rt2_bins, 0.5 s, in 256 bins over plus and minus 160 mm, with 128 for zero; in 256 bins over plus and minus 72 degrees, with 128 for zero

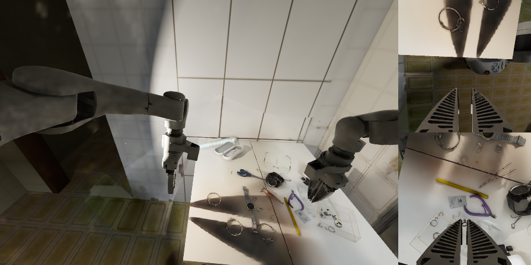R 452 -440 74, 0 0 -100, 97 23 0, 10. L 481 135 98, -22 10 -97, -97 2 23, 29. Base. Camera 48 26 648, 84 0 -54, 0 -100 1

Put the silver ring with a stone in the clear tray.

0 91 48 119 128 128 122 239 128 128 128 128 128 128 193 128 128 128
